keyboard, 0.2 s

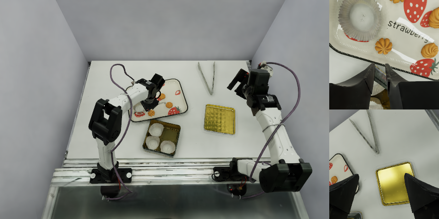R 353 692 519, 17 55 81, 87 30 -39, 83. L -81 869 511, -18 93 31, 82 -3 58, 15. Camera 952, 0 86 50, 100 0 0

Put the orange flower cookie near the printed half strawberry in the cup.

L> d2 f5 k1 e1
